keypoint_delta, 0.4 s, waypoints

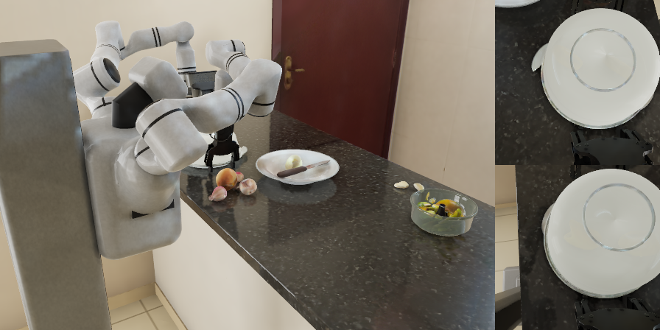R -73 506 1176, -8 98 17, 90 0 43, 62. L -168 504 1371, 8 98 -17, -89 0 -45, 62. Camera 523, 0 40 92, 100 0 0

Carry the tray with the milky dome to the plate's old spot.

R498497503510499512486499499 L503498495514500504490500491
